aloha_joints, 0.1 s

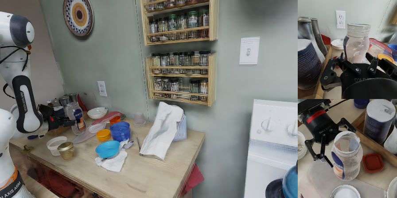R joints 18 25 30 -147 -122 99 -18, 467 247 95, 96 -17 -24, -17 -99 3, 87. Camera -97 -643 516, 80 50 -34, 50 -86 -10
[0.318, 0.431, 0.527, -2.570, -2.132, 1.728, -0.323, 1.00]

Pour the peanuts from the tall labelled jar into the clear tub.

[0.294, 0.444, 0.510, -2.538, -2.161, 1.783, -0.331, 1.00]
